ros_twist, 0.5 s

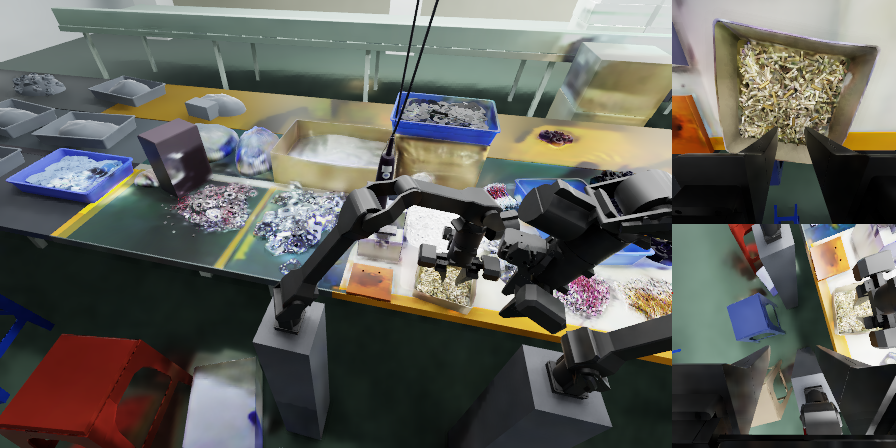R -7 -110 248, -7 37 -93, 95 -25 -17, 53. L 178 -65 52, -2 2 -100, -2 -100 -2, 30. Camera -371 100 715, 71 17 -68, 23 -97 0

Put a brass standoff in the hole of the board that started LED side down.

right_twist: {linear: {x: 0.000, y: 0.000, z: 0.000}, angular: {x: 0.00, y: 0.00, z: 0.00}}
right_gripper: {position: 0.052}
left_twist: {linear: {x: -0.001, y: -0.003, z: -0.006}, angular: {x: 0.01, y: -0.01, z: 0.05}}
left_gripper: {position: 0.012}
